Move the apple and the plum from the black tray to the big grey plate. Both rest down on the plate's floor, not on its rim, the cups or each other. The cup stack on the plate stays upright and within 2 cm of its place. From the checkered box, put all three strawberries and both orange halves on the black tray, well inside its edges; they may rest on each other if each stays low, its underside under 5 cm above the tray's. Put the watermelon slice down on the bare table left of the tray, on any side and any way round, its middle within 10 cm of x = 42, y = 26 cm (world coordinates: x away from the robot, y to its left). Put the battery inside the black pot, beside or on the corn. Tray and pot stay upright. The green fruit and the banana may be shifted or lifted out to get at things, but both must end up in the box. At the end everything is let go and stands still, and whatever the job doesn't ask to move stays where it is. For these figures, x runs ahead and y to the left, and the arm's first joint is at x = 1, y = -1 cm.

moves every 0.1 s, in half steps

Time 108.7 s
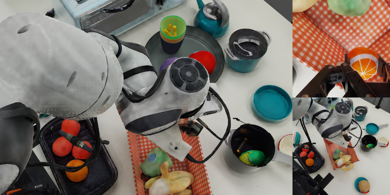C562 R517720345499599513419492558045e449575290

R472392474
R470434476
R470466476496502504490
R474488478494502504490
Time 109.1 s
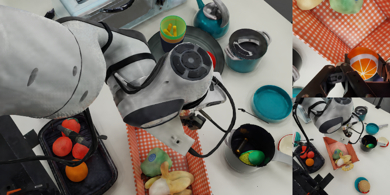C562 R517709344500599514418492557045e443570286

R476496480494502504490
R479496482496504504490
R481494484496504504490
R483492487
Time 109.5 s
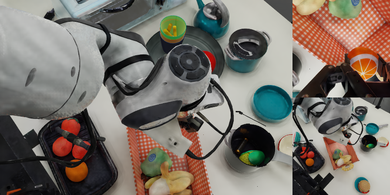C562 R515710342498599512419492558045e442569285

R489490491
R492492495
R496494498
hold
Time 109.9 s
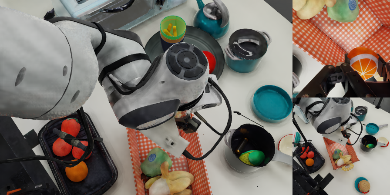C562 R514708341498599512419492559045e440568285

hold
R502504502
R504504502
R504504502
R504504502
R504504502
R504504502
R504504502
R487494493498502500490
R471484484498506500490
R431482462492524501490
